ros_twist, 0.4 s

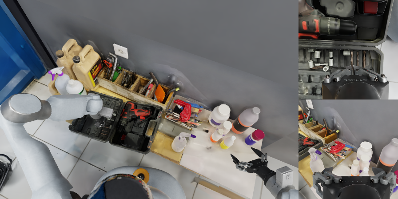R 297 -452 298, 74 31 -60, 38 -93 -1, 102. L 457 253 41, 0 0 -100, -99 17 0, 5. Camera 22 -46 1209, 48 3 -88, 8 -100 1

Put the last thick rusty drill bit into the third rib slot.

right_twist: {linear: {x: 0.000, y: 0.000, z: 0.000}, angular: {x: 0.00, y: 0.00, z: 0.00}}
right_gripper: {position: 0.102}
left_twist: {linear: {x: 0.000, y: 0.003, z: -0.049}, angular: {x: 0.00, y: -0.01, z: 0.00}}
left_gripper: {position: 0.000}
